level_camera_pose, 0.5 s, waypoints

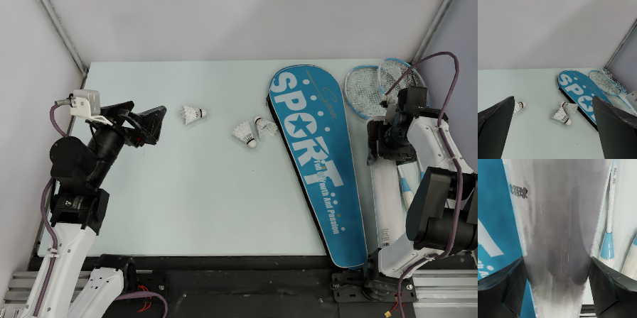R 366 852 494, 2 94 33, 100 0 -6, 64. L -214 594 480, 37 -14 92, 86 -31 -40, 86. Camera 947, -2 86 51, 100 2 0
R592713374502594533600500494064 L447649370537486592586469460086

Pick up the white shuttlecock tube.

R589711383500594535600502493048 L453660368543502590584464460086
